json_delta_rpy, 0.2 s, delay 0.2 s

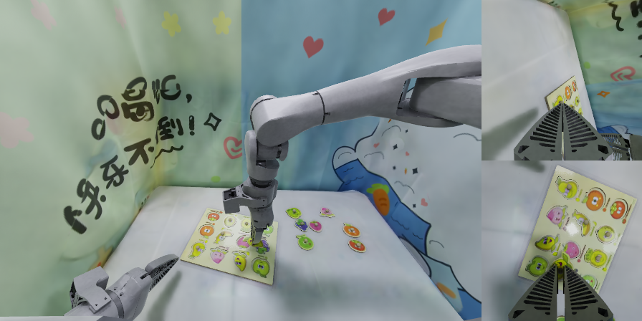R 222 -20 70, 1 2 -100, 99 11 1, 11. L 156 220 69, 80 -34 -50, 38 -35 85, 0. Base. Camera -119 25 584, 84 0 -54, 0 -100 0

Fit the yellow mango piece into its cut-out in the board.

{"right": {"position": {"x": -11.9, "y": 11.4, "z": -3.8}, "rotation": {"roll": -0.3, "pitch": 0.6, "yaw": -8.3}, "grip": 0.05}}
